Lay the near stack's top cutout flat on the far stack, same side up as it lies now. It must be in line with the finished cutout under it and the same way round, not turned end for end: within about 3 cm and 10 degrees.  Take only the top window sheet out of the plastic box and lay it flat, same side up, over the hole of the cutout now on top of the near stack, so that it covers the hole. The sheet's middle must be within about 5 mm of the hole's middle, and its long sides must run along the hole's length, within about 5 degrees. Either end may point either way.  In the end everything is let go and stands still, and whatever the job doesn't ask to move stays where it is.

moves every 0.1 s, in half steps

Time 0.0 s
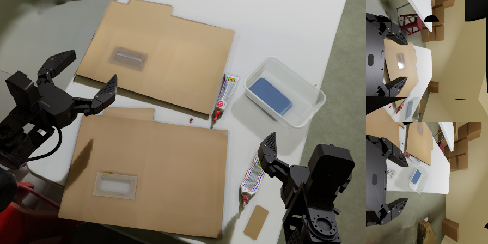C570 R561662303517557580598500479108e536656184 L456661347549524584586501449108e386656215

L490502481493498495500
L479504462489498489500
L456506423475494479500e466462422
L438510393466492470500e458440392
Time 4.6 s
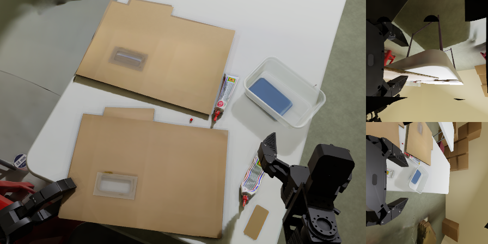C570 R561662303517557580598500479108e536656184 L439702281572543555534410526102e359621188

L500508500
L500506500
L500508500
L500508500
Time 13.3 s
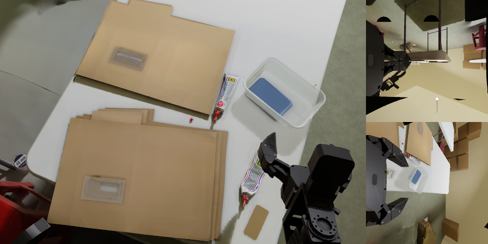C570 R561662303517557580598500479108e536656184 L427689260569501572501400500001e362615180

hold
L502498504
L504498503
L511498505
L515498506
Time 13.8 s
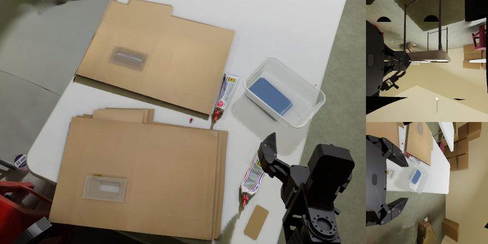C570 R561662303517557580598500479108e536656184 L428689261569501572501400500001e362615181

L517498506e492508513
L515498504e488506516
L510498501
L504498501
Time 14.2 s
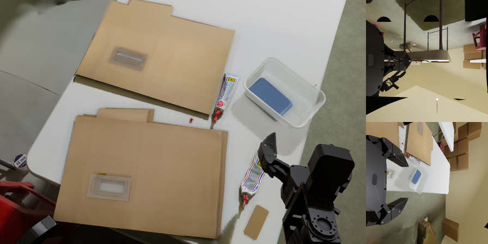C570 R561662303517557580598500479108e536656185 L430689261569501573501400500001e361616182

hold
hold
R499502508496504502500 L506496503
R496506517492510503500 L513496504
R491506539489518507486 L510496503
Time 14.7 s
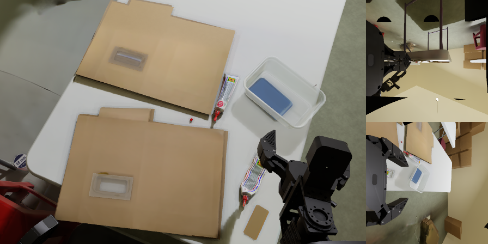C570 R561663305521561576596500473107e533657191 L431689262569501572501400500001e361616182

R486510552485524512486e499488607 L504498501
R492512562481528512477 L495498495
R497508543487518510483e511482575 L495498495e491498507
R477498523493496509490e547484524 L495500495e491498507
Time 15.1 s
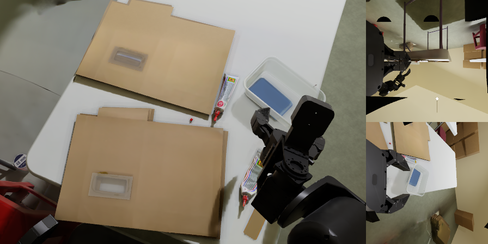C570 R557665313526569568592505460085e530655208 L431688262569500573500400500001e360616183

R514506518486510504500e522482548 L495500491
R503508522490512503488e493488543 L493500491e500496498
R484498520499502504489e504494518 L495502495e500498500
R502500502500500500491e523496493 L498502498e500500500
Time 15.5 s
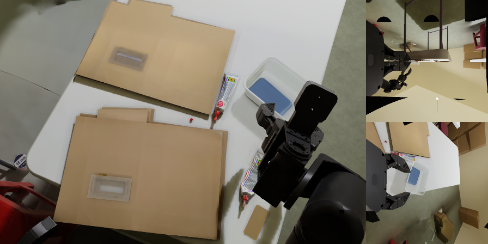C570 R558666316528572563589504455075e534652213 L430688261569500573500400500001e360616183

R499508522490512503500 L493502493
R497508521490512503500e496488537 L493502491e498498500
R479506541489512509500e494478553 L488502487
R501508522490512503489e508484531 L493500491500500500514e498496500
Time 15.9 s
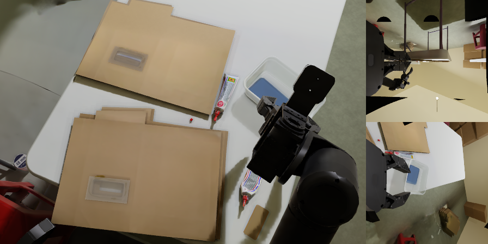C570 R558668320532578554584503447072e534650219 L429688259569500573500400500002e359615183

R488498518499502504489e513492510 L495502495500500500509e500498500
R497506523491512505491 L498500498500500500507
R500508520490512503500e508482529 Le500498500
R485506538489514507500e502472546
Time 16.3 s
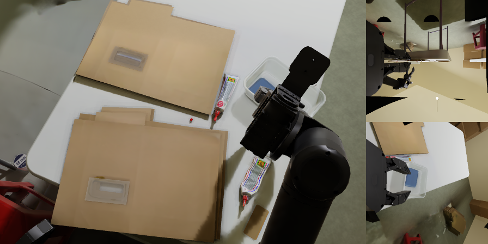C570 R557670324533582547580503440063e534647225 L429688259569500573500400500009e359615183

R501508522490512503490
R488498518499504504490e504490514
R500498502500500500492e516498496
hold
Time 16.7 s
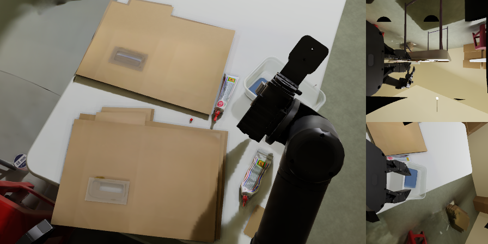C570 R556670327533583544578502438054e533645229 L429688259569500573500400500009e359615183

Re508500497
Re510500497
Re511500495
Re511500495
L507500505
L512502513
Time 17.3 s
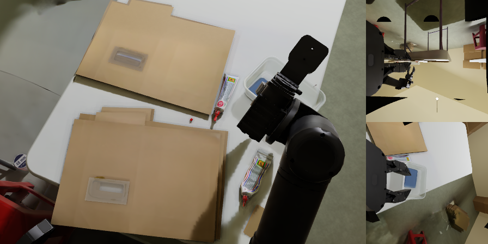C570 R557670327533583544578502438053e533645229 L429689259569501573501400500009e359615183

L512500513
L511498511
L507500505
L504498501
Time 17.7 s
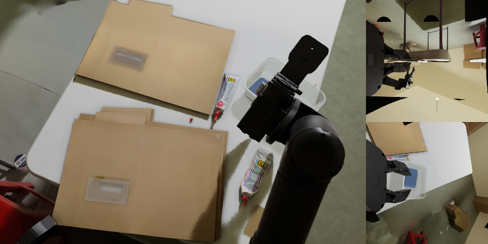C570 R557670327533583544578502438053e533645229 L430689261569500573500400500009e360616183

L504500500500500500491
L504500500500500500491
L502498500500500500495
hold
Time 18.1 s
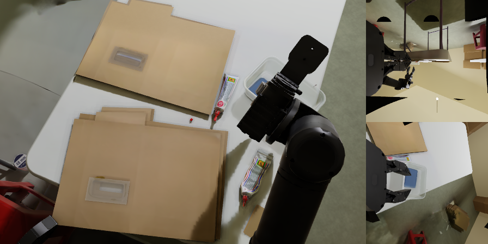C570 R557670327533583544578502438053e533645229 L431688261569500573500400500002e360616183

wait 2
L500498500
L500494500
L500480500
L500466500
L500456500
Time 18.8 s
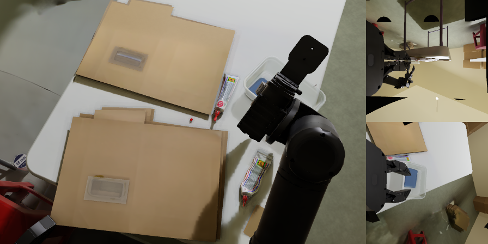C570 R557670327533583544578502438053e533645229 L431684261569500573500400500002e359613182

L498452500
L498464500
L498476500
L500490502
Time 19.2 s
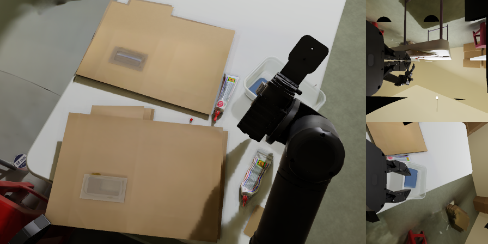C570 R557670327533583544578502438053e533645229 L431677261569500573500400500002e357607182

hold
hold
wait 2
L499498522500502500499
L499498542
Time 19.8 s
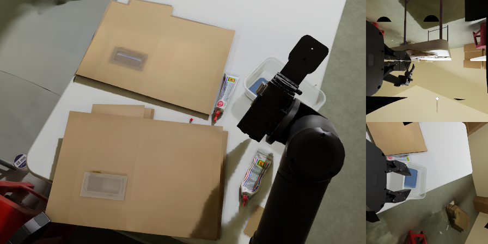C570 R557670327533583544578502438053e533645229 L431678264569501572501400501002e356608184

L502496582502506500499
Re515500494 L506496612502508498499
Re515500494 L504492632504508500499
Re513500494 L506492632504508500499
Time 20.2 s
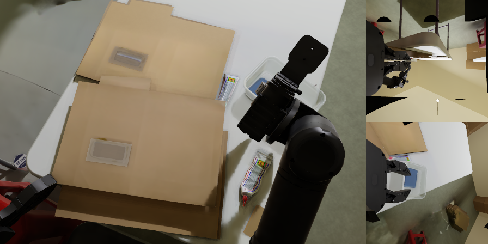C570 R557670327533583544578502438053e533645229 L431678285572501569500400502002e351616195

Re513500494 L504492632504508500499
Re513500494 L502494633502508500499e493556577
Re513500494 L502496633502508500499e498556581
Re513500494 L501494637504508500499
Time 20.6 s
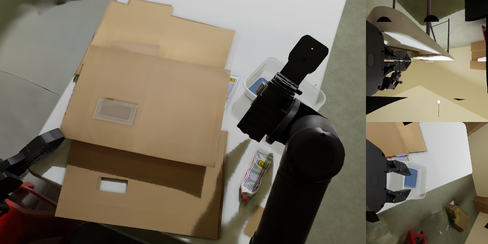C570 R557670327533583544578502438053e533645229 L432678311576501564500400502002e349626211

Re513500494 L501496637504508501499
Re513500494 L501496635502506502499
Re513500494 L502498633502506500499
Re513500494 L504496632502508500499
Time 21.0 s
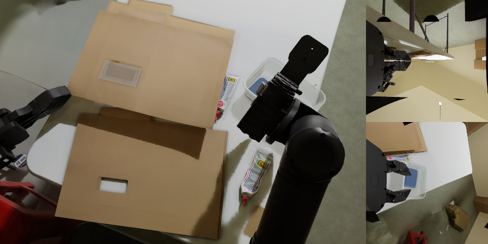C570 R557670327533583544578502438053e533645229 L433677338580501560500400501002e350633232

Re513500494 L504510612500506502499
Re513500494 L505520588499504504499e537528570
Re513500494 L508528545495502505499e528522535
Re513500494 L505520522
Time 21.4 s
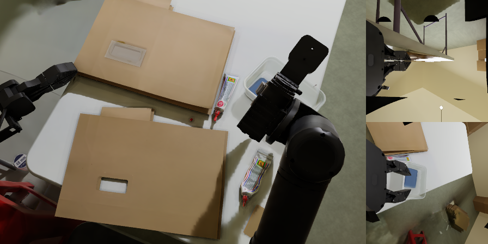C570 R557670327533583544578502438053e533645229 L434681352581504558503400502002e355637245

Re513500494 L504508503498498502514
Re513500494 L502494500498498502511
R501504510498502500500e523492503 L502490500486500518517
R504508520496506500500e530484512 L502498502472500536511
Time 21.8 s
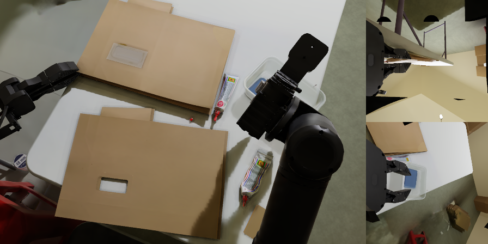C570 R557671328533584543577502436053e535643230 L434682353579518558514402511015e353635245

R511520537490508499500 L504494501469502544507
R509528553486510502500 L505502495467502546500
R503528544485508508500 L499500492476502535500
R499522528483506512500e526446547 L497498488485502522500
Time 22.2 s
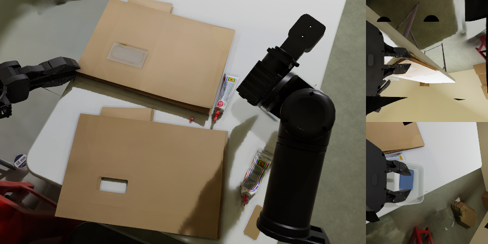C570 R558677336532589532573498432053e537635239 L434683352570550551541414530019e347626247

R500522516484506514500e533448536 L480504482493500511500
R511520507483506512500 L469498476
R504522503484504514500 L446492458
R499522504484504516500 L431478450
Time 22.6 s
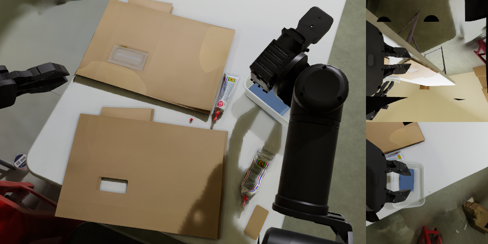C570 R559682337524595520571497429053e542625246 L426681346569553550543415531019e343621241

R495520507486502514500 L423468447
R497516506488502514500e518438530 L423464447
R499510504491502509500e517452520 L443474463
R514504498494502501500 L463484476
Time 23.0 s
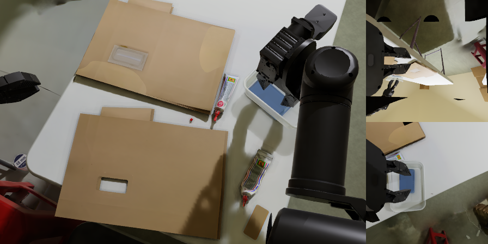C570 R558685337516598512569497428053e544615251 L414675338569553550543415531019e340617229

L484492488
L493500495
R496500502
R496500502
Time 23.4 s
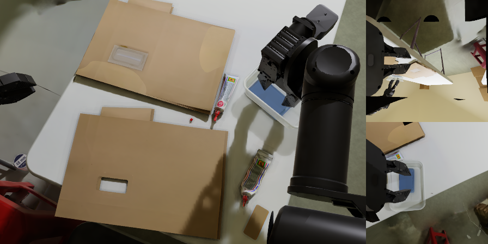C570 R559686337516598511569497428053e544614252 L413674337568553550543415531019e340617227

hold
hold
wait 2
R499504504
R497508508
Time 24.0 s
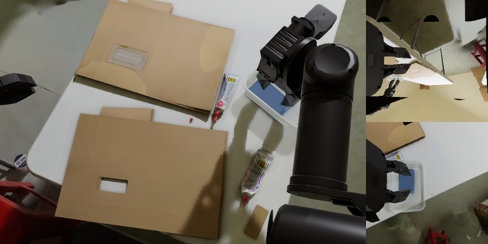C570 R558686338516598512570497428053e544613252 L413674337569553550543415531019e340617227

R497504508
R499502504
R500502502
R502506500
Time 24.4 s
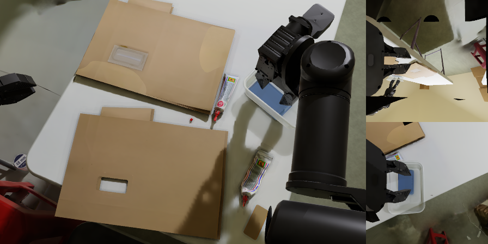C570 R558687339516598511570497428053e543611253 L413675337568553550543415531019e340617227

R500506500
R500506500
R500506500e510498497
R502506498e512498497
